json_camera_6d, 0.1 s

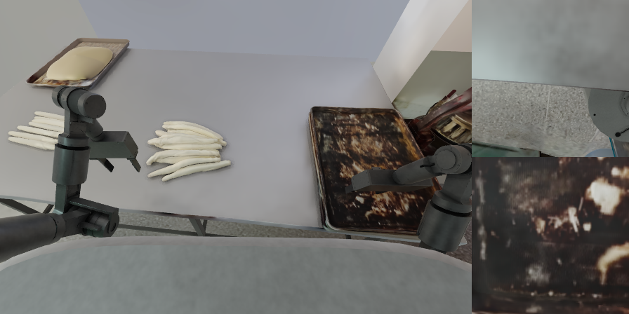R 440 115 706, 2 35 94, 100 1 -2, 94. L -413 40 757, 1 59 81, 100 0 -1, 94. Base. Camera 808, -1 -59 -81
{"right": {"position": [0.440, 0.115, 0.706], "rotation": [0.016, -0.937, 0.349, 1.000, 0.008, -0.024], "gripper": 0.094}, "left": {"position": [-0.413, 0.040, 0.757], "rotation": [0.006, -0.806, 0.592, 1.000, 0.000, -0.010], "gripper": 0.094}, "base": [0.000, 0.000, 0.000]}

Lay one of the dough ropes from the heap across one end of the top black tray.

{"right": {"position": [0.440, 0.115, 0.706], "rotation": [0.015, -0.937, 0.349, 1.000, 0.008, -0.023], "gripper": 0.093}, "left": {"position": [-0.413, 0.040, 0.757], "rotation": [0.005, -0.805, 0.593, 1.000, -0.001, -0.010], "gripper": 0.094}, "base": [0.006, -0.001, 0.020]}
